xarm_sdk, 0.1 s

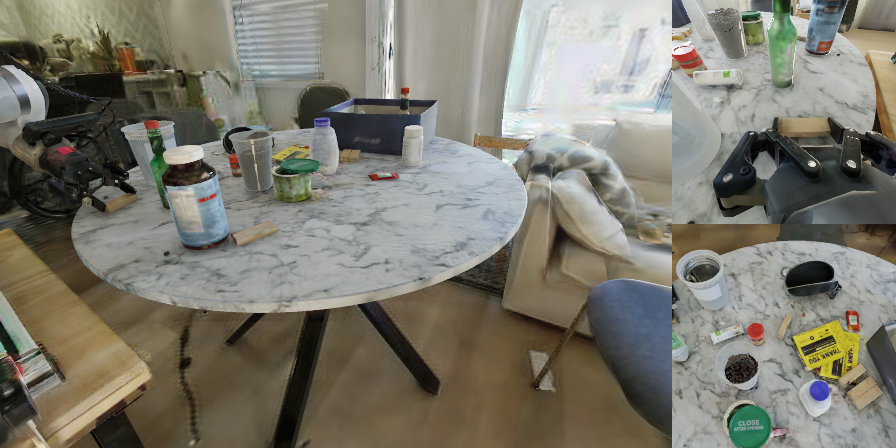R 313 133 15, 28 -79 -54, -94 -33 -1, 75. Camera 82 -643 284, 69 55 -47, 60 -80 -4
arm.set_servo_cartesian([312.8, 133.0, 15.3, -179.3, -57.3, -71.1])
arm.set_gripper_position(727)

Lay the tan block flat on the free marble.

arm.set_servo_cartesian([313.9, 134.0, 12.8, -180.2, -57.1, -70.3])
arm.set_gripper_position(850)
